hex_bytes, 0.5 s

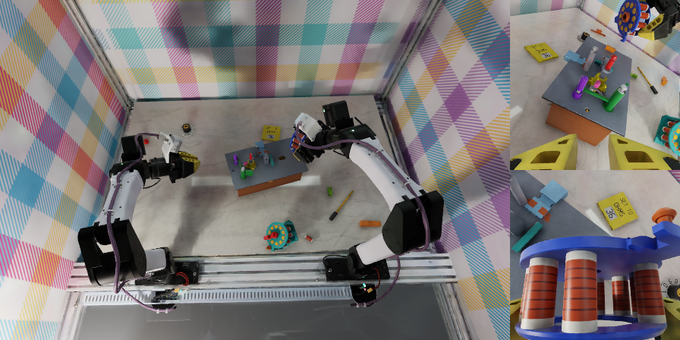R 159 757 534, -42 78 47, 59 -17 79, 77. L -192 748 457, 87 32 38, 49 -39 -78, 20. Camera 959, -1 87 49, 100 1 0

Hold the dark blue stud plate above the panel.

9CD59C7EE9F0A5C83FA3885F92E90D7A57A860ECFE
